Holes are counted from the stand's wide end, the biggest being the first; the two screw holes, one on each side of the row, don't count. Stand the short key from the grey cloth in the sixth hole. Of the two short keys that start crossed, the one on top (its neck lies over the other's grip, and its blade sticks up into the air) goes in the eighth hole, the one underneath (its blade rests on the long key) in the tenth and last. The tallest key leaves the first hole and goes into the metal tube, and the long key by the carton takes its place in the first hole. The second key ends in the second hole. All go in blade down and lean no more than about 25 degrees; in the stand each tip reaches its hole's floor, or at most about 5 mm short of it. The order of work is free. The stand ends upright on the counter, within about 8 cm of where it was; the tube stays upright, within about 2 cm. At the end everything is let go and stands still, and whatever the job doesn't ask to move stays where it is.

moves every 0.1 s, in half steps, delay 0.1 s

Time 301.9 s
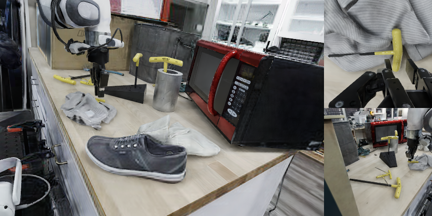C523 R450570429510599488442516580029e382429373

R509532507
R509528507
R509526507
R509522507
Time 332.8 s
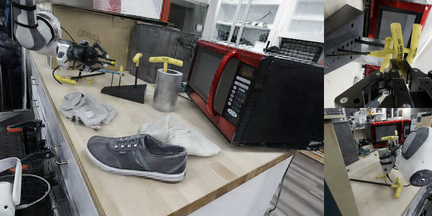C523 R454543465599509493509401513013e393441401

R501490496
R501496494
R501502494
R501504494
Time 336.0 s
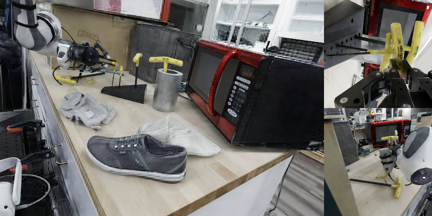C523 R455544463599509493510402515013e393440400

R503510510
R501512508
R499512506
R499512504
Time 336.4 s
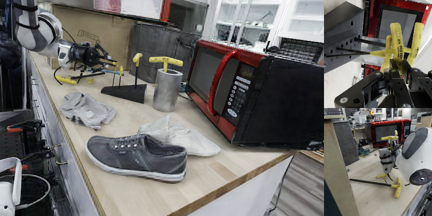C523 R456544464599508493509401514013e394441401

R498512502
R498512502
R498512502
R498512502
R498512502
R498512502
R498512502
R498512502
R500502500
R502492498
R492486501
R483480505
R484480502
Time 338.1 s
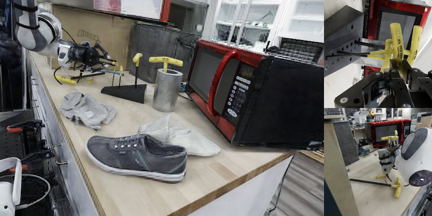C523 R455544466599508494509401514013e393441402

R491480491
R493480493
R495480493
R497486494
R499492492
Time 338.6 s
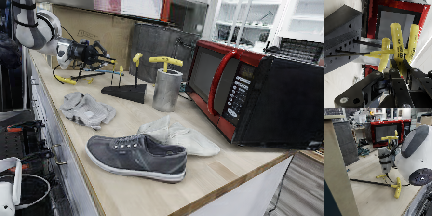C523 R454542466599509493509401512013e392440401

R501498492
R501502494
R501504496
R502504500
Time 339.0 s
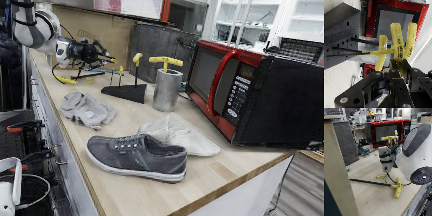C523 R454541465599508493509401514013e391439400

hold
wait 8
R508506501
R514512500
R514512500
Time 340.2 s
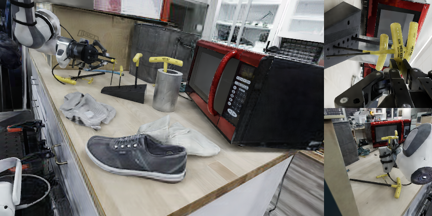C523 R454542465599508493509401514013e391439400

R512516500
R506518501
R504520501
R504518501
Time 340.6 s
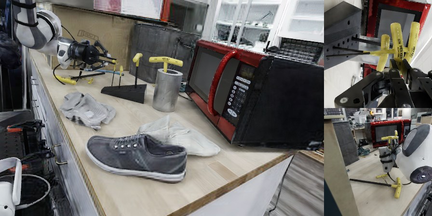C523 R455542464599509493510401514013e392440400

R505516503
R505514503
R507514505
R509512507
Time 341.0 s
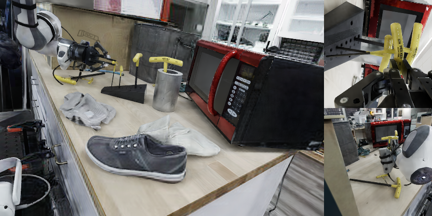C523 R455543464599509493510402515013e393440400

R509512509
R511512508
R509512507
R507512505
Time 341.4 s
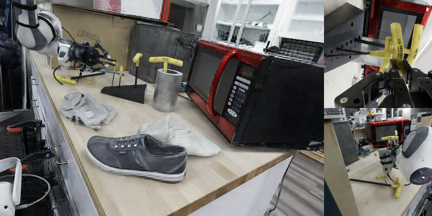C523 R456544465599509494510402515013e393440401

R504512501
R502512500
R502510500
R502508500
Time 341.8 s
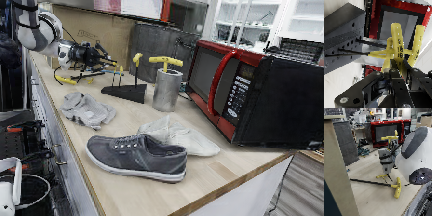C523 R456545465599509494510402515013e394441401

R502508500
R502506500
R500504500
hold
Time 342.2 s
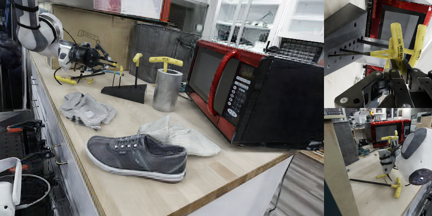C523 R456546465599510493510402514013e394441402

hold
hold
hold
hold
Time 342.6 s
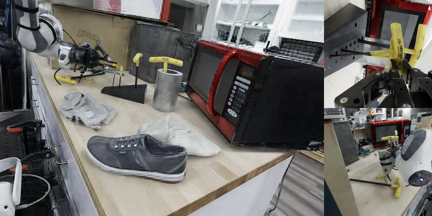C523 R456546465599509493510401514013e394442402

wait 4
R500502498
R501506496502498500490
R501508492506498499490
R500512488510498499490
R499514480516498500490
R498516474520498499490
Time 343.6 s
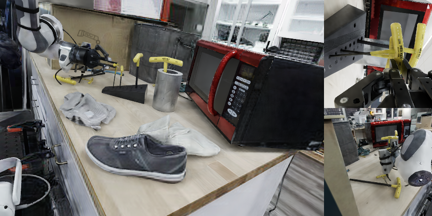C523 R456546465599508493509401510013e394442403

R497516470522498499490
R496514470522498499490
R496512472520498499490
R496512472518498499490
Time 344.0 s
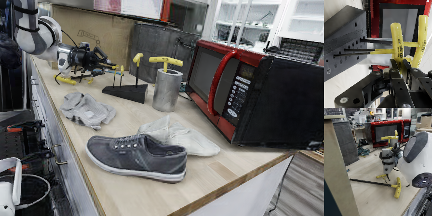C523 R456548462600508494508400499013e395442403

R496510474516498500490
R496508476514498500490
R497506480508498501490
R498506484
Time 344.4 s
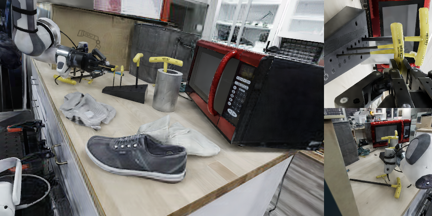C523 R456549460600508495507401491013e395442403

R498504486
R498504486
R498504486
R498502488
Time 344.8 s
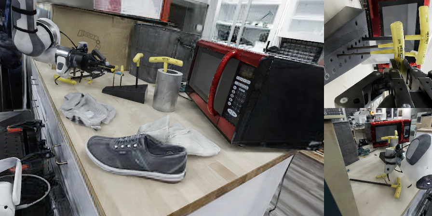C523 R456550460600508495507401489013e395442403

R498502488
R499500490
R499500492
R499500492
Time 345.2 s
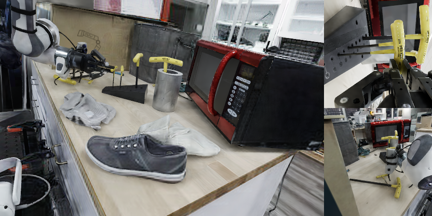C523 R455550459600507496507401489013e394442402

R499500496
hold
hold
hold
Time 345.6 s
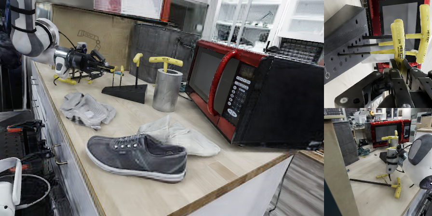C523 R455550458600508496507401489013e394441402

hold
hold
hold
R498500500500500500514
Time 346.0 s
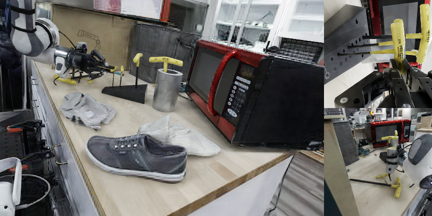C523 R456550458600508496508401489013e394441402

R498500500500500500514
R498500500500500500514
R500498500500502500507
hold
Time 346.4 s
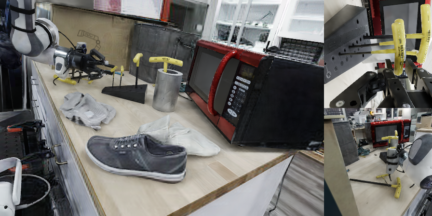C523 R455550458600508496508401489027e394441402

hold
hold
R503498504
R503498504
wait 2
R474496502
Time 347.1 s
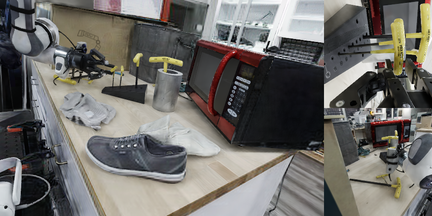C523 R455550458600508496508401489027e394441401

R446494504
R425494511541508506500
R414492521585518511500
R431494525623530514500
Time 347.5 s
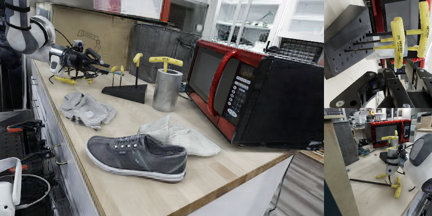C523 R449550458599512493510403480027e392440401

R452498528642538517500
R471502525648546516500
R483506523650554516500
R487508520648562514505
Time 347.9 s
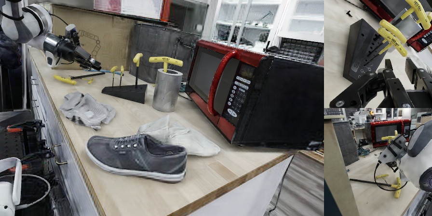C523 R440550463595527488507439421027e388438398

R487510520647568512505
R487512522645574510505
R485512522641580509500
R487512520637586508500
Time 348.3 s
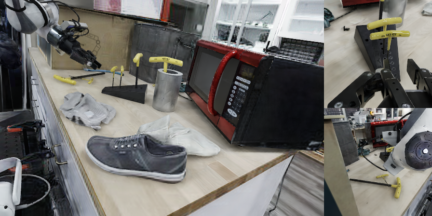C523 R437551466587546483477508403032e386435394

R487512520633592508500
R489512518628600507500
R491514518624606505500
R491514518618612506500
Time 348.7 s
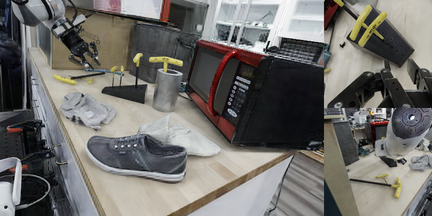C523 R434553470576563482439559448033e385434390

R491514518612616507500
R491514518606622506500
R491514518602626507500
R489516518594630508500
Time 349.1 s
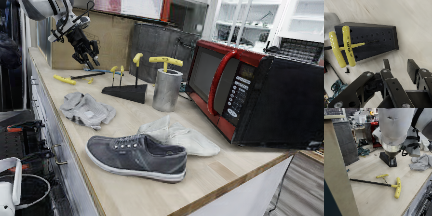C523 R432554474561577482428564528033e385433388

R488516516588634509500
R488516514580638510500
R490518514575642513500
R488518514569646514500
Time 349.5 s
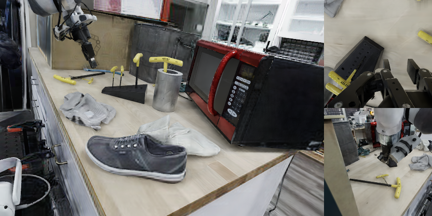C523 R429555478544589485467531589033e385433387

R488518514563648515500
R488520512553650518500
R486520512548652521500
R486522512540654522500
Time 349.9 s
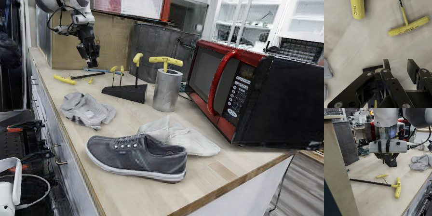C523 R427556481525596491538499593033e386433387

R486522514534656525500
R486524512524640525500
R487526510518622524500
R491528507509592519500
